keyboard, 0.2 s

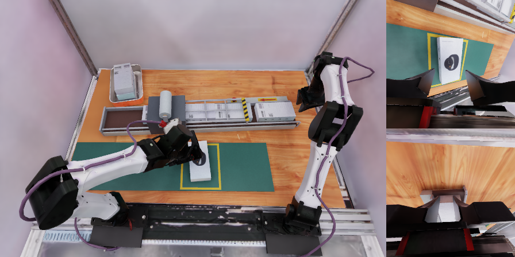R 459 780 565, 19 98 2, 1 2 -100, 36. L -21 767 330, 36 78 51, 89 -46 7, 86. Camera 855, -2 86 51, 100 2 0

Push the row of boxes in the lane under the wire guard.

R> r2 x1
